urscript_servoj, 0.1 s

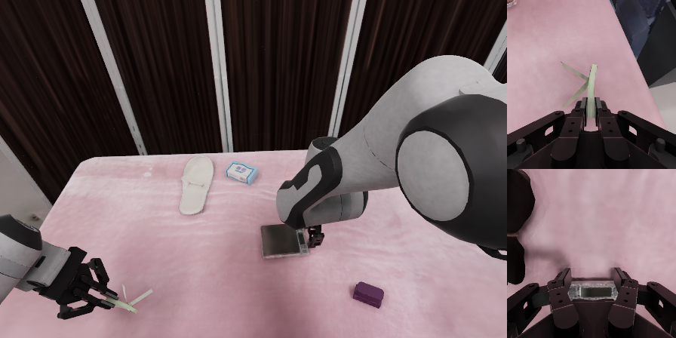R joints 19 25 -2 -130 6 156 52, 508 -91 19, 0 3 -100, -100 -10 0, 55. L joints 10 -4 29 -157 -29 132 122, 283 384 86, 1 -50 -87, -97 22 -14, 10. Camera 6 30 744, 73 5 -68, 3 -100 -3
servoj([0.3398, 0.4371, -0.0371, -2.2766, 0.0963, 2.7170, 0.9090]) # right
rq_move(90) # right
servoj([0.1702, -0.0631, 0.5037, -2.7466, -0.5128, 2.2974, 2.1295]) # left
rq_move(226) # left

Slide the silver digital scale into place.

servoj([0.4324, 0.4609, -0.0599, -2.2263, 0.0582, 2.6845, 1.0338]) # right
servoj([0.1767, -0.0617, 0.5101, -2.7330, -0.4868, 2.2681, 2.1487]) # left
rq_move(255) # left
